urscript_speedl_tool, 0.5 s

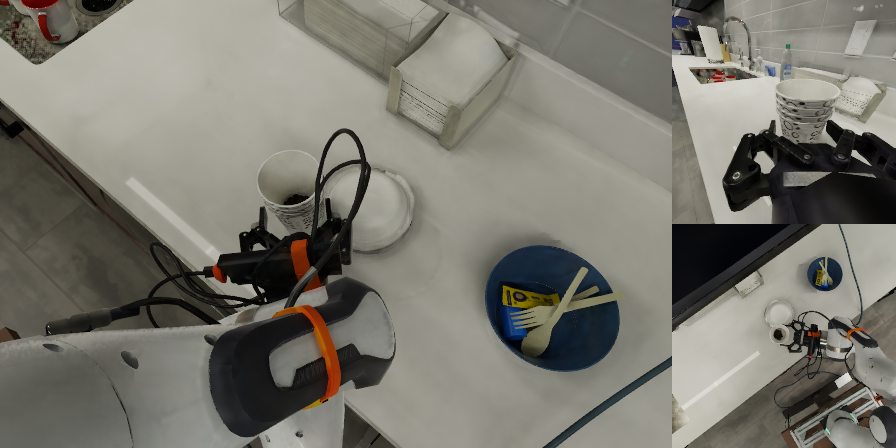R -60 646 352, -8 25 97, 99 -8 10, 88. Camera 731, 0 89 45, 100 0 0

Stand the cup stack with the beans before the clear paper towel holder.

speedl(in_tool([0.000, -0.004, 0.017, 0.00, 0.00, 0.00]), a=5)
rq_move(1)
